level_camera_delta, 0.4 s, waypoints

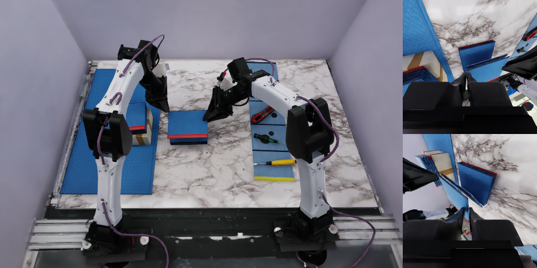R 25 745 495, -74 67 -2, 67 74 1, 10. L -131 733 528, 36 93 9, 93 -36 -3, 0. Camera 851, 0 87 49, 100 0 0

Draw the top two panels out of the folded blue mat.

R501445470500502499490 L500500500500500500500
